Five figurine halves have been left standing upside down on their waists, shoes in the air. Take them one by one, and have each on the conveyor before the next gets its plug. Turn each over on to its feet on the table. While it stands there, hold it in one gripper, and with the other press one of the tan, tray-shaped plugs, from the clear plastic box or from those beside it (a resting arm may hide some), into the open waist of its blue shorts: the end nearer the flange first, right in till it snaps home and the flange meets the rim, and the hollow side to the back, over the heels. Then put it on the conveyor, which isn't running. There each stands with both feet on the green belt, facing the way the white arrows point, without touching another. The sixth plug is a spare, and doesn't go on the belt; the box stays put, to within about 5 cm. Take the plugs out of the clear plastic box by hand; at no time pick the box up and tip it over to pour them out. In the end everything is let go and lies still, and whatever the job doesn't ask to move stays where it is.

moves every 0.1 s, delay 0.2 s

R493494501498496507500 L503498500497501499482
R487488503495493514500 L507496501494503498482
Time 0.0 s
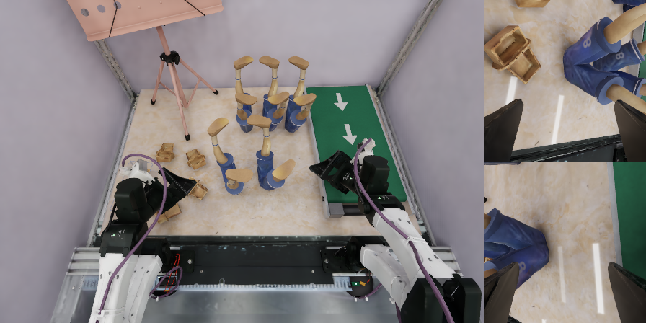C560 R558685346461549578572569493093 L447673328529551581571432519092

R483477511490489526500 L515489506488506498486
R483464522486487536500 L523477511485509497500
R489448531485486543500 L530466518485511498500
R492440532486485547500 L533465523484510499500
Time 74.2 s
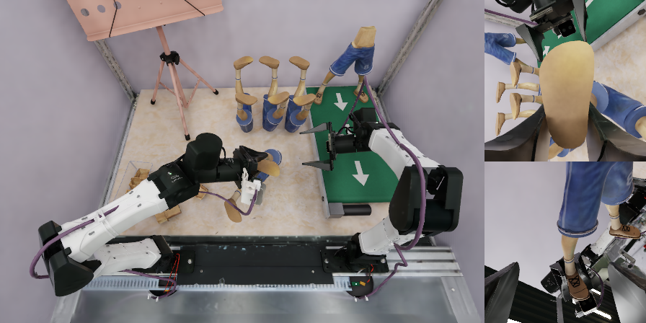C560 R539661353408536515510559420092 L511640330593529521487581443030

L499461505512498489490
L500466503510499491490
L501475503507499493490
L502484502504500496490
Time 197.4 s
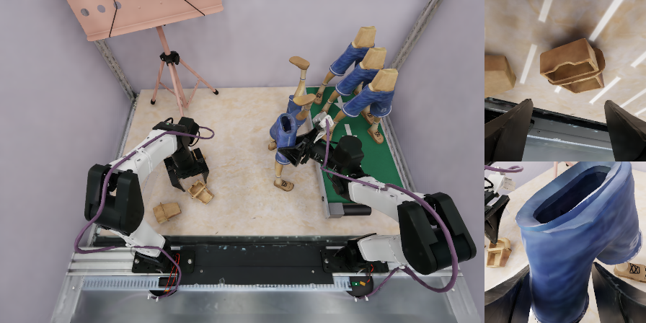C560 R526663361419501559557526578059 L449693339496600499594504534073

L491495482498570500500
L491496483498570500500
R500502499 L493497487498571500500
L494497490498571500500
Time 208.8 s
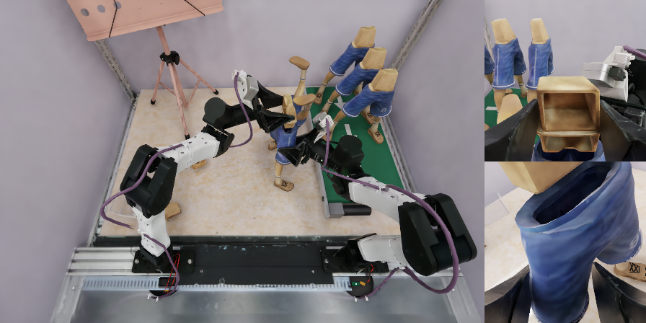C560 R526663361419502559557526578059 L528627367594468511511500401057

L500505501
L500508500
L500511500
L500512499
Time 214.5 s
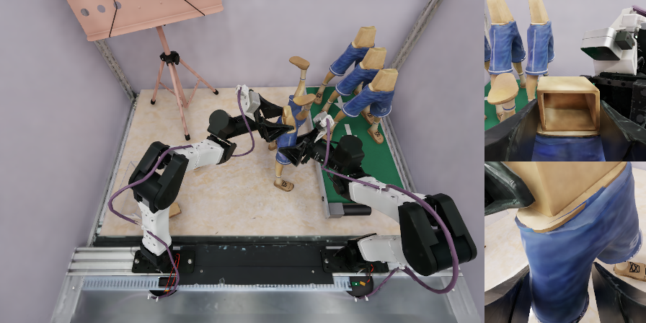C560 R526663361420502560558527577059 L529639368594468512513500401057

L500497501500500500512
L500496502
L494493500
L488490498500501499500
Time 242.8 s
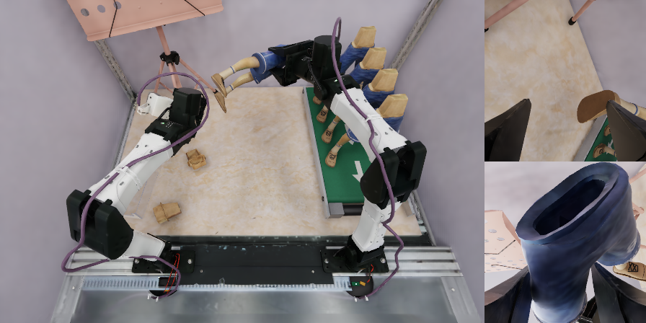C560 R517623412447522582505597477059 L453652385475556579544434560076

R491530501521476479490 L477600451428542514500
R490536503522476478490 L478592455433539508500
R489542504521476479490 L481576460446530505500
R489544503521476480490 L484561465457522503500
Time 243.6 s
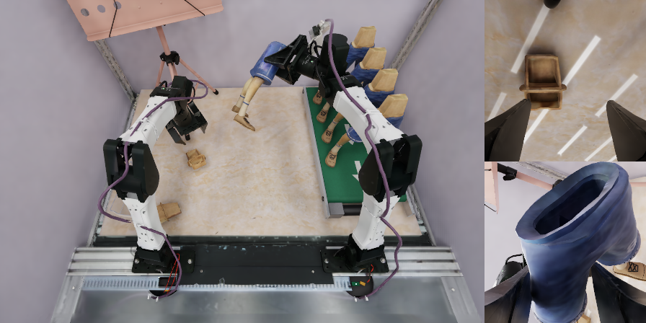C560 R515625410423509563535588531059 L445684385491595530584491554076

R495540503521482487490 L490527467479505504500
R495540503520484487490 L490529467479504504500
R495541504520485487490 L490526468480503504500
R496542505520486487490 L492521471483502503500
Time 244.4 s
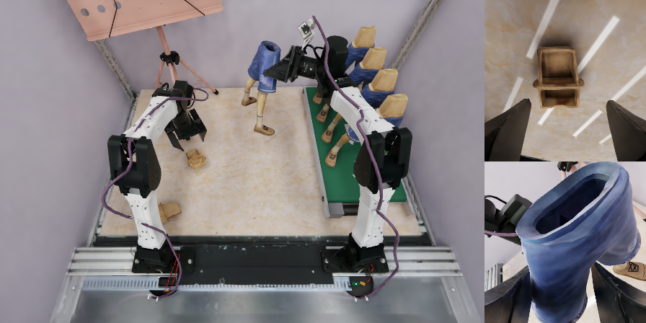C560 R513630408408500539534550580059 L444689380490598517587500549076

R497564510515489490490 L499500494
R498566511508492492490 L500500497
R499564509500495493490
R499561507494497495490
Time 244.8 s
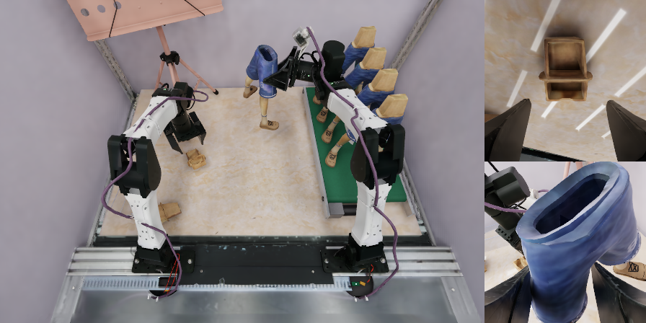C560 R513635409404498529527525593059 L443690377489599513587503549076

R500555505491499495490
R500552504490499496490
R500551504488500496490
R500551504487500496490
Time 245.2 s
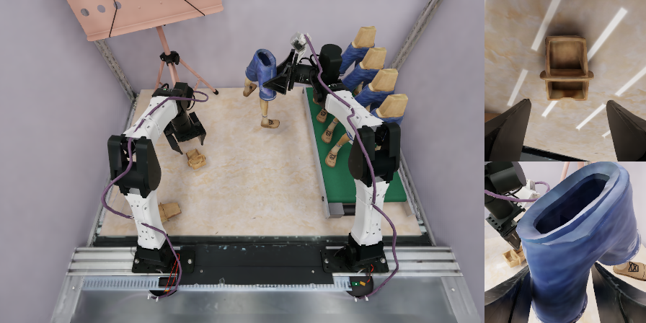C560 R512640410403498525524515596059 L443690377489599512587503549076

R500551504487500496490
R500551504487500496490
R500548504487500497490
R500537502489500498490
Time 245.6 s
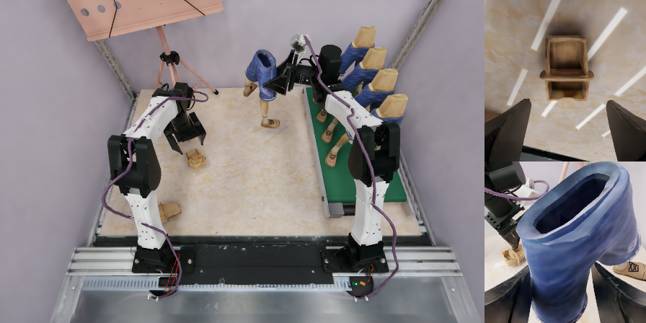C560 R512640410403498525524515596059 L443690377489599512587503549076

R501519500493500499490
hold
R500488499
R500487499
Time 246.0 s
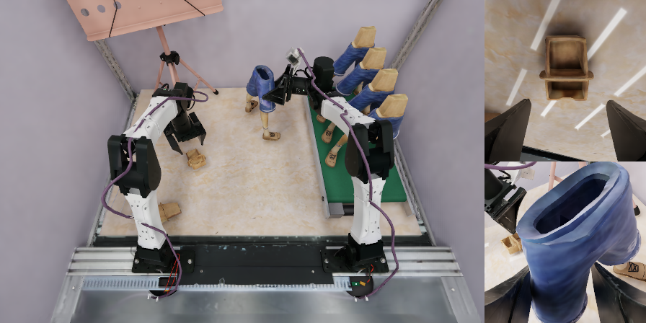C560 R512656411403505524525526593059 L443690377489599512587503550076

R500487499
R500488499
R500488499
R500488499
R500488499
R500488499
R500489499
R500489499
R500490500
R500492500
R500495500
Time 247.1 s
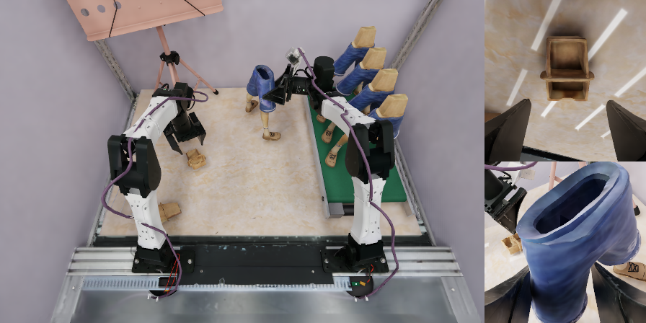C560 R512655410403505524525526593059 L443690377489599512587504550076

hold
R500503500
R500504500
R500504500
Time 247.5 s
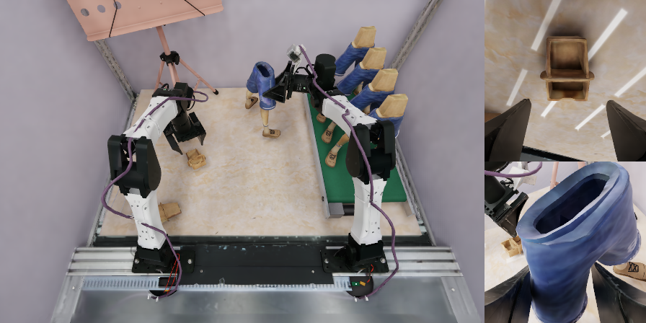C560 R512652411403503525525524594059 L443690377489599512587504550076

R500507501 L501503506503501499495
R499510501 L502507511505501498495
R499518502 L502515511505501498500
R499526503 L502521510504501498500
R499533502497500499490 L502525508503501499500
R500541501495500498490 L502526507503501499500
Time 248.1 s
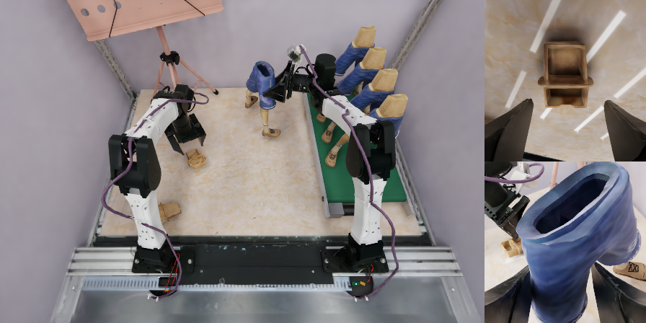C560 R512652411403503525525523594059 L443692377489598513587503550072

R500545501492500498490 L502527506502501499500
R500545501492500497490 L501528504501501499500
R500540502493500498490 L501524503500501499500
R500539502493500498490 L501521501498501499500
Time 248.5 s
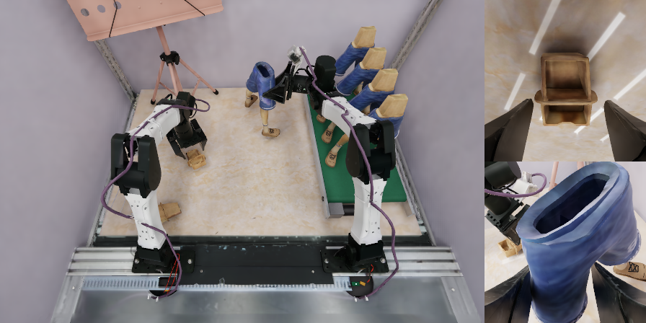C560 R512653411403502525525521595059 L443699377489598514587502550072

R500539502493500498490 L501516502
R500539502493500498490 L501514502
R500539502492500498490 L501513501
R500539502492500498490 L501511501
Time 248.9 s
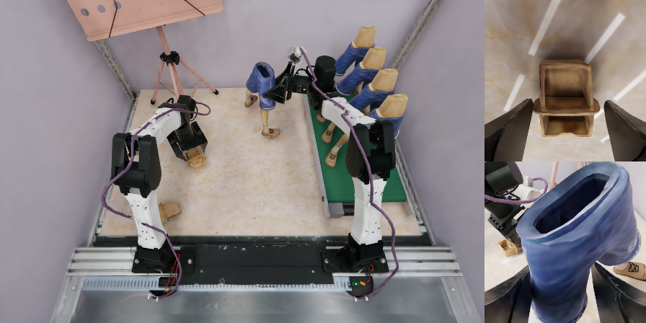C560 R512653411403502525525521595059 L443703377489598515587502550072

R499537502493500498490 L501511500
R500528501494500498490 L501511500
R500513501 L501510500
R500504500 L501506500
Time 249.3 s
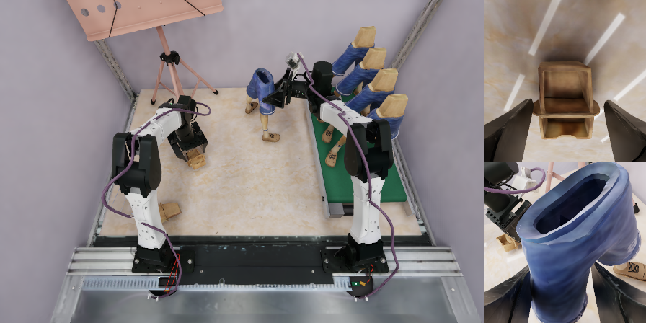C560 R512660411403504524525526593059 L443704377489598514587502550072

R500504500
R500504500
R500504500
R500504500
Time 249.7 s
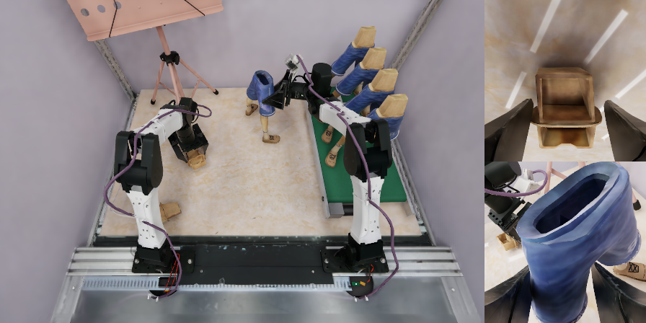C560 R512661411403504524525526593059 L443706377489599513587503549072

R500504500
R500504500
R500504500
R500504500
R500504500
R500502500 L500499501501500500460
R501500499500500500490 L500499501501500500460
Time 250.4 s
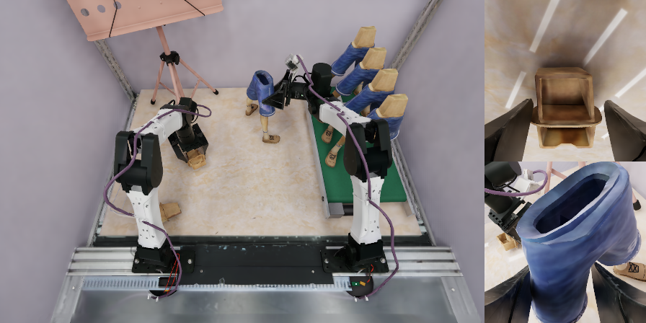C560 R512661411403504524525526593059 L443706377490599513587502549072

L500499501501500500460
L500499500500500500460
L500499500500500500460
L499499499500500501460
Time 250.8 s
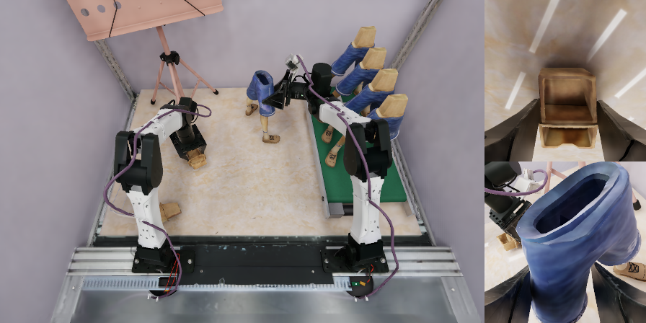C560 R512661411403504524525526593059 L443706377490599513587502549056

L499494495498500501490
L498489490496500501490
L503476499501502499490
L509463509506504496490
L522448527518509490490
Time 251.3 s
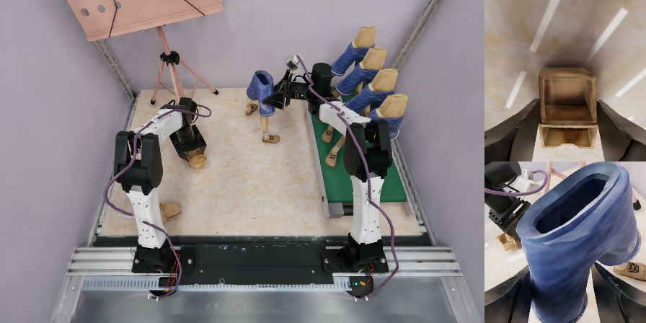C560 R512661411403504524525526593059 L443706376490599511587503549056

L535435540527514486490
L548423547536522482490
L558415553542528479490
L568408555548534480490
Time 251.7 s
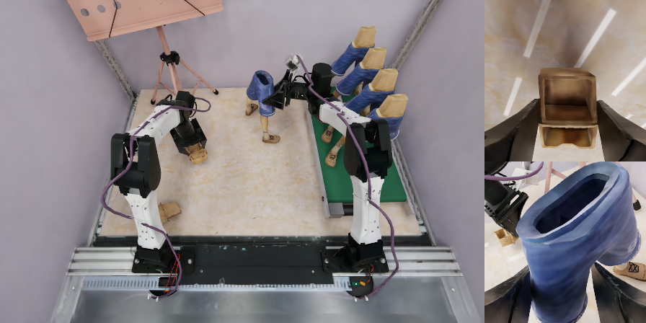C560 R512661411403504524525526593059 L447697381498598522590493543056

L572401555552538481490
L572394552557539483490
L572387548560540484490
L570381543562537483490
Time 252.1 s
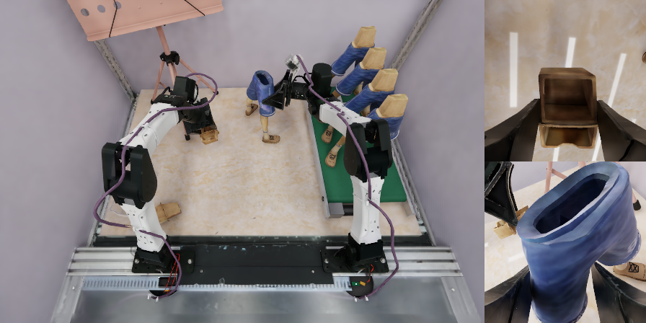C560 R512661411403504524525526593059 L462678393524582552594466509056

L569378537563535481490
L564378530561531480490
L559378524560529479490
L552385518558525479490
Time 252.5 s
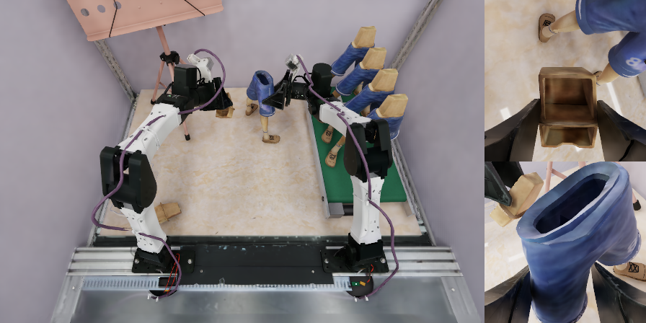C560 R512661411403504524525526593059 L477659404550552569586460468056

L547393514556523480490
L543409509552519481490
L540419503549518481490
L540435500545516480490
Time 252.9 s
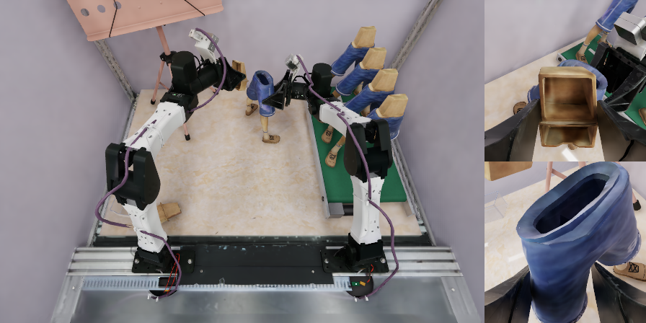C560 R512661411403504524525526593059 L490633412571506570568471433056

L539447497541515480490
L535471495532513483490
L530491494524511486490
L520505492516508490490
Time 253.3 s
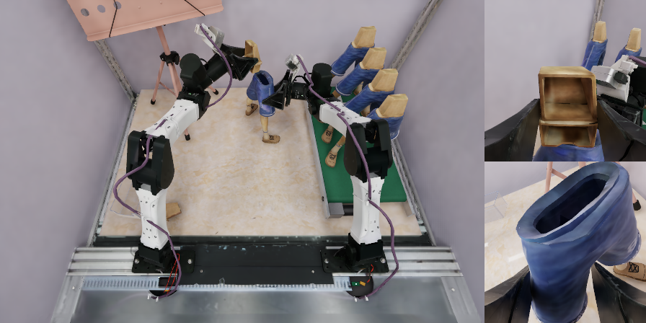C560 R512661411403504524525526593059 L502620418579468553553492416056

L513511493510505493490
L508507492507504495490
L506506492504503496490
L506505493502503497490
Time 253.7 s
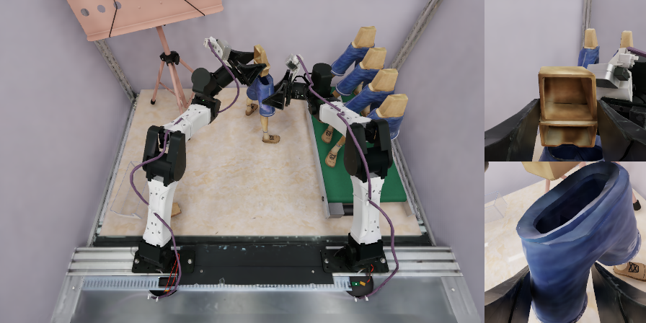C560 R512661411403504524525526593059 L508627419579457544548498412056

L507507495500502498490
L507506496
L507505496
L507504496
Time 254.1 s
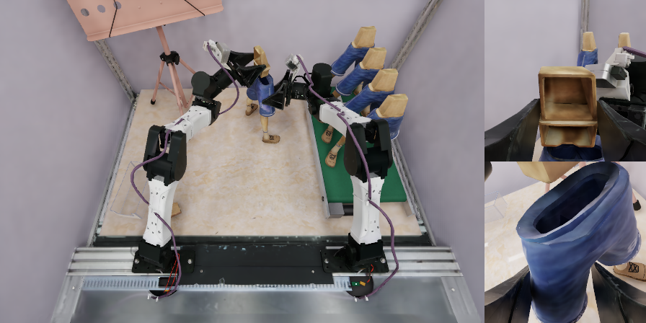C560 R512661411403504524525526593059 L508627418579455542547500412056

L507503496
L506503496
L504504498
L502503500
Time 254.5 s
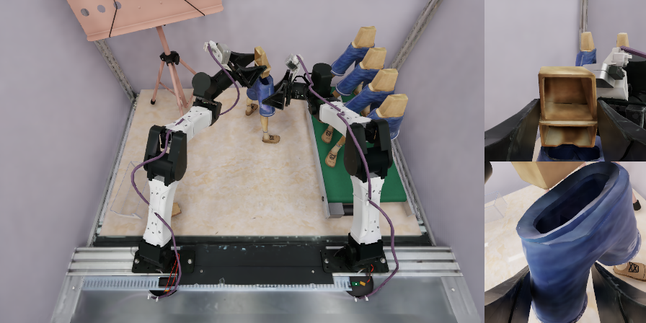C560 R512661411403504524525526593059 L509627417579455541546500411056

hold
L498499502
L498498501
L498498501
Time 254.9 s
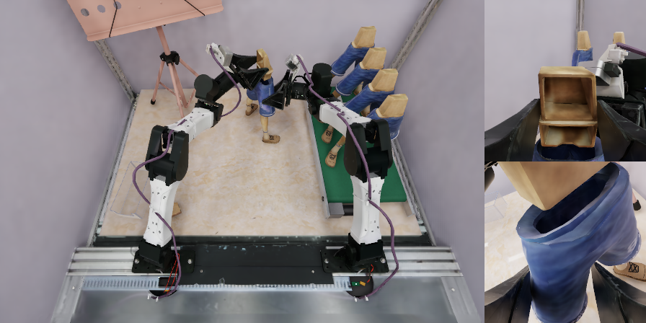C560 R512661411403504524525526593059 L510628417579455541545499411056

L498498502
L498498501
L498498502
L499498501
L499498501
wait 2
L501499500501501500490
L501499499
L502499498
L502498498501502500490
L502501498
L501504498502502500490
L501507498502502500490
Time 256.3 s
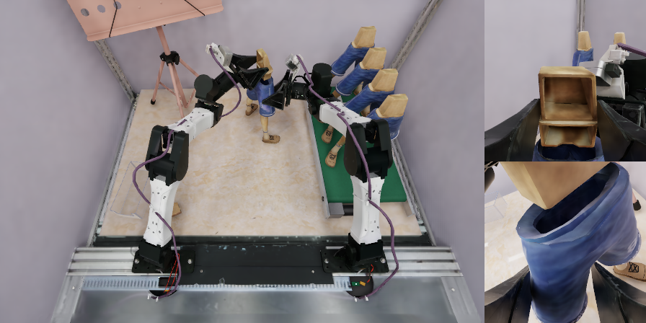C560 R512661411403504524525526593059 L510628417579454541546499411056

L501509498
L501511499502501500490
L501514498502500501490
L502517499501498501490
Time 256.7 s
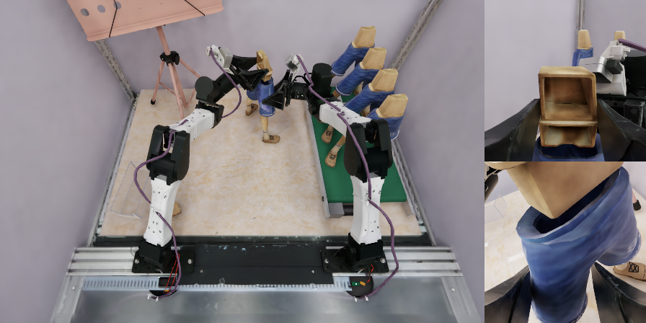C560 R512661411403504524525526593059 L510630417579454541545499411056

L501520499501497501490
L502523500500497501490
L502524500499497502490
L503528501497498503490
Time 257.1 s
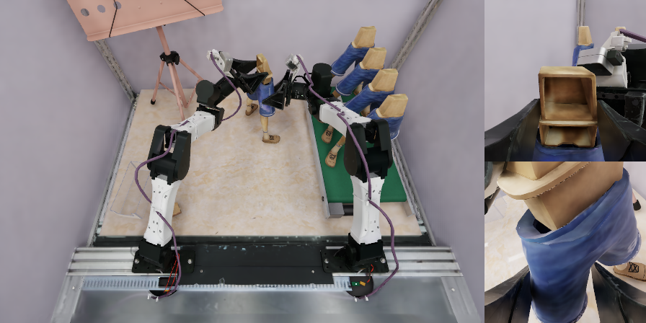C560 R512661411403504524525526593059 L510633417579454541546499411056

L504531501496499504490
L504534502495499504490
L505541504493500505490
L506547505491500507490
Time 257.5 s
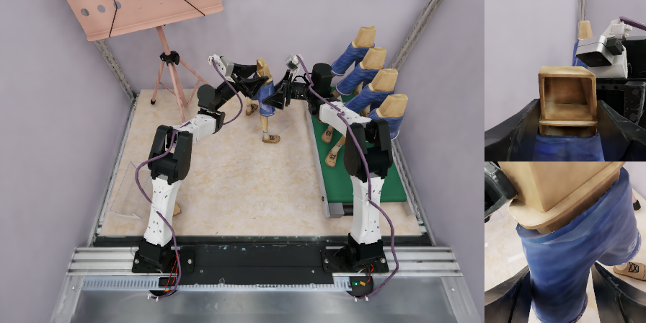C560 R512661411403504525525526593059 L510637416578454542547499412056

L507550505490501507490
L507557506487502509490
L508565506485503510490
L509572507484503511490
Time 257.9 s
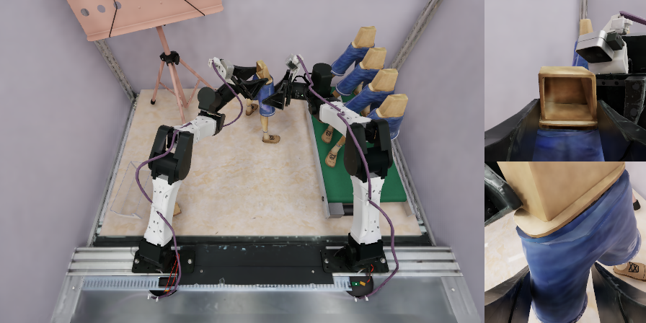C560 R512661411403504525525526593059 L510638416578453542547499412056

L510576506483504511490
L510580506481504512490
L510587507479504513490
L510589508479505514490
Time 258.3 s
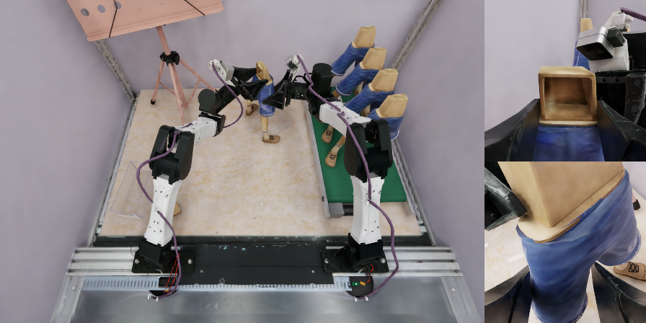C560 R512661411403504525525526593059 L510640416577452543548499412056

L511591508478505514490
L511591508478505514490
L512591507478505514490
L512590507478505515490
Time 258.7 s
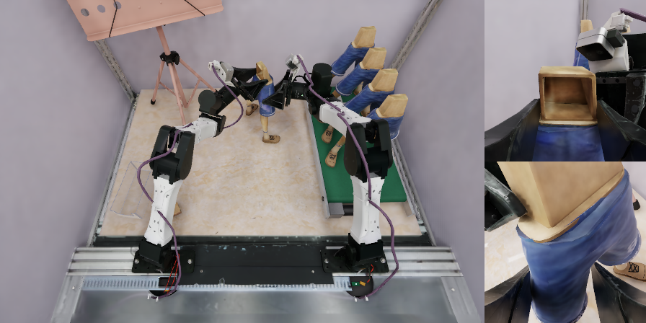C560 R512661411403504525525526593059 L510640416576451542548499412056

L512590507478505515490
L511587507479505515490
L510583508480504514490
L509575507481504513490
L509567507483503512490
L508559506485503511490
L508550506487502510490
L507542506488502509490
L506534505490501508490
L505526505492501507490
L504517504494500506490
L503510504496500506490
L503503504497500505490
L502501504497500505490
L503498503498500504490
L502499503498500504490
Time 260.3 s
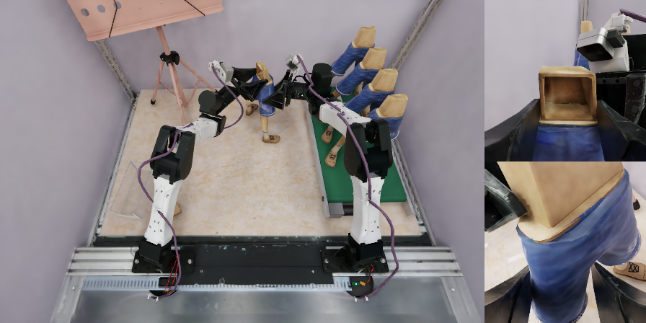C560 R512661411403504525525526593059 L510640416576451543548499412055

L503499502498500504490
L502499502499500504490
L502499502499500504490
L502499502499500504490
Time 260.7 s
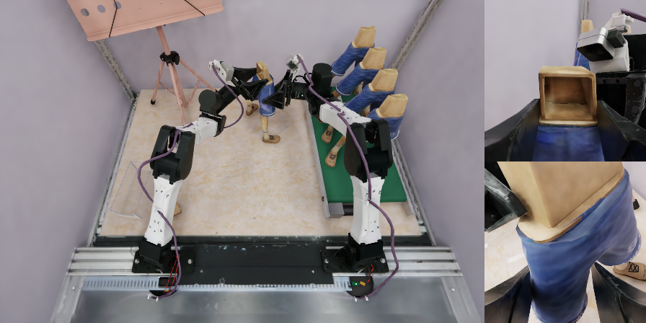C560 R513661411403504525526527593059 L510640416576452543548498412055

L502499502499500504490
L503499501499500504490
R498500498 L502499500499500503490
R498500498
R498500497
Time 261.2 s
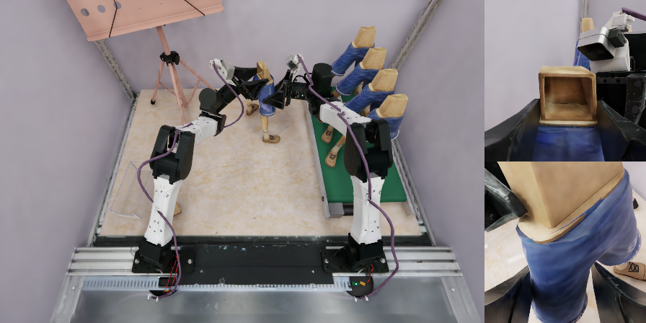C560 R513661411404504526526527593059 L510640417577453543548498412055

R498500497
R498500497
R498500497
R498500497
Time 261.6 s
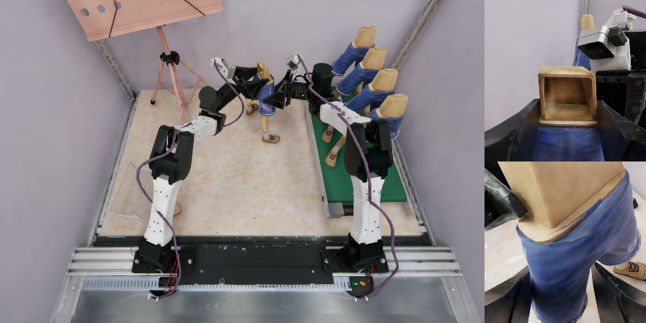C560 R513661411404505526526527593059 L511640417578455544548498412055

R498500497 L502497498501501499514
R498500497 L504495496501502499514
R498500497 L504495496501502499514
R498500497 L503494495502502498500
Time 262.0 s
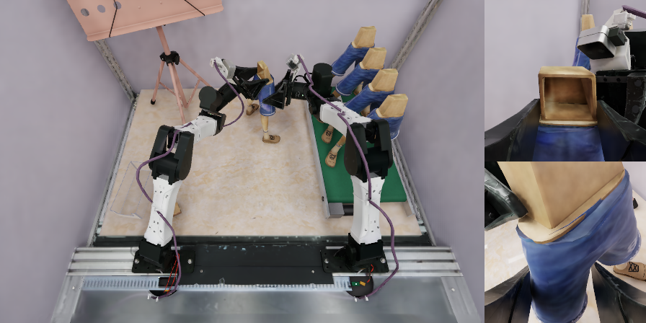C560 R513661411404504526526527593059 L511640417578456544548498412061

R498500498 L498489490503503498500
R498500498 L493485486504504498500
R498500498 L482481480503504498500
R498500498 L472477475502503498500
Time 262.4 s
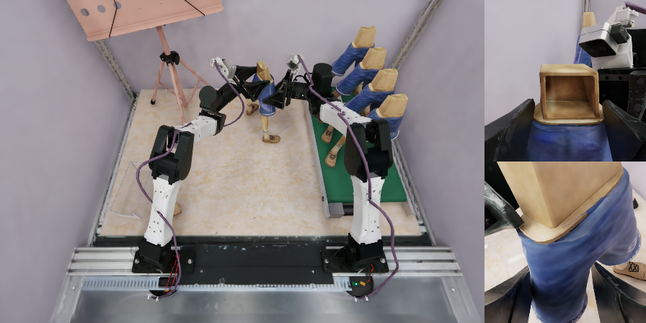C560 R513661411404504526526527593059 L511640417578456544548498413069

R498500499 L470476476502503498500
R498501499 L471475480503502496500
R501474499506500501490 L482480485503502496500
R503448498511501502490 L491490488502503496500
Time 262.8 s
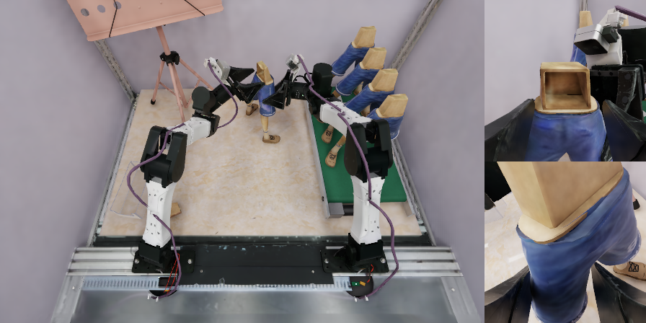C560 R513661411403504525525527593059 L505638413579458544548499412069

R506439497511504502490 L497495490501503497500
R508431497511506503490 L498495491501503497500
R511419495512512505490 L498495491501503497500
R512409492514517506490 L498494491501503497500
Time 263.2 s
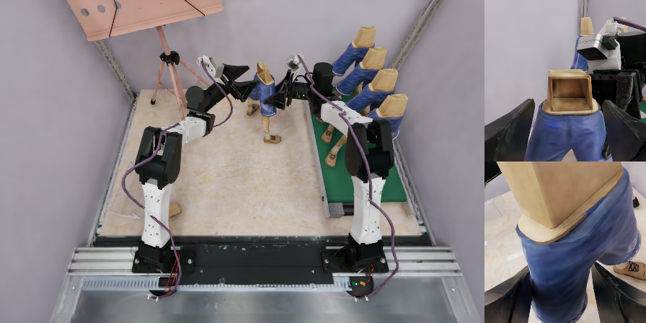C560 R513661411403506525526526593059 L502635412579457544549500413069

R516408486514524507490 L498493492502503497500
R520409483513529508490 L498492494502502497500
R523416478511533509490 L498492496502501498500
R524420476510536510490 L498495499
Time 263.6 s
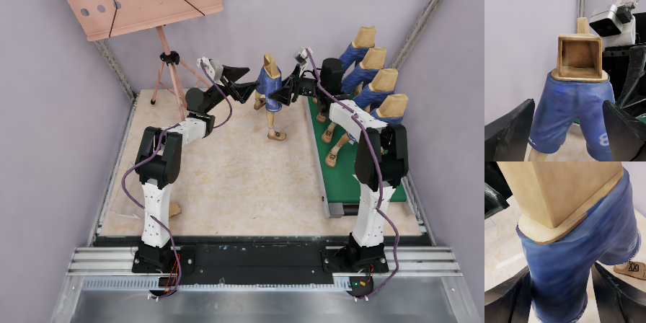C560 R518652408407507536537524590059 L502636411579457543547498412069

R525423473510538511490 L498498500
R522424470510538512490
R518427466510536513490 L499501502
R517429464510535514490 L500502502
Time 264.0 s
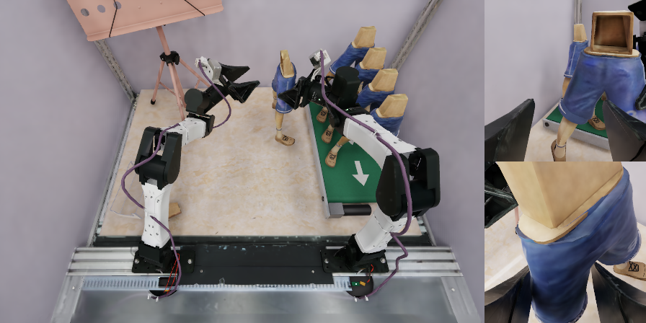C560 R527644400423509563563523574059 L502634409579454541546499411069

R516434461510533514490 L501502501
R514438458510531515490 L501502501
R511442452509528515490 L501502501
R509444448509526516490 L501502501
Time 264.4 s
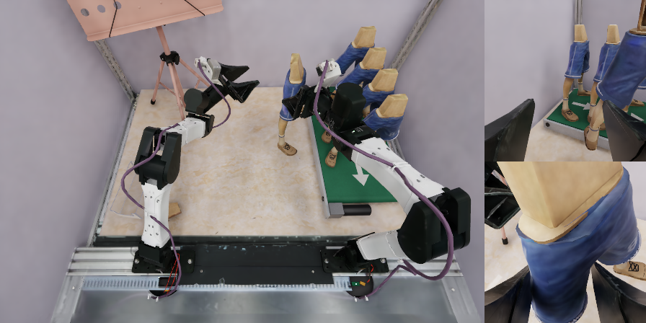C560 R531636384446510584584520551059 L501633410579454541546499411069

R511446443509524517490 L501502501
R514449440508523517490
R522452442508523518490 L501502501
R528455445507523519490
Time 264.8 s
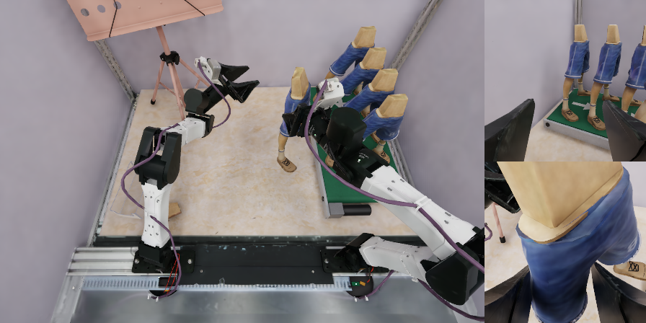C560 R530633368459511591590518538059 L501633410579454541546499411069

R537461452506525520490
R543468458505526520490
R549476465504528519490
R553483469502530518490
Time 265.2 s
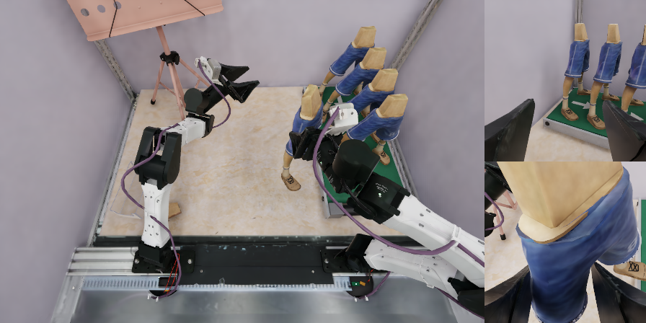C560 R535628347472507596595517527059 L501634410579455541546499411069

R558490474501532517490
R561497477501533517490
R565501483502534517490
R567502487503535517490
